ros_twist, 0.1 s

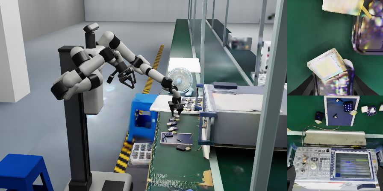R 274 -244 338, 56 0 -83, -2 100 -1, 89. L 514 106 14, -1 0 -100, -98 -21 1, 39. Camera 480 -1756 828, -9 93 -34, 100 10 0

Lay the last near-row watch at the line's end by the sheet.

right_twist: {linear: {x: 0.058, y: -0.082, z: -0.101}, angular: {x: 0.55, y: -0.04, z: -0.01}}
right_gripper: {position: 0.058}
left_twist: {linear: {x: 0.000, y: 0.001, z: 0.021}, angular: {x: 0.00, y: 0.00, z: 0.00}}
left_gripper: {position: 0.055}
